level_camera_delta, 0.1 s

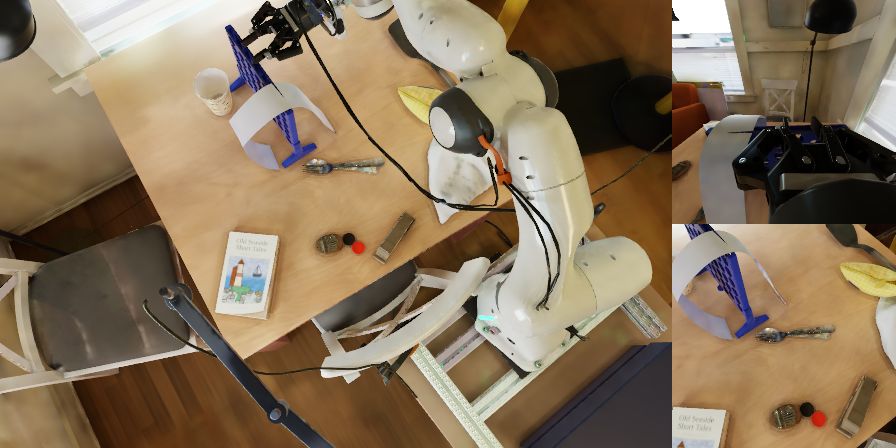R -188 976 620, -82 15 -55, -56 0 83, 45. Camera 1236, -1 97 23, 100 1 0

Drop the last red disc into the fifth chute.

R505490496503497499499
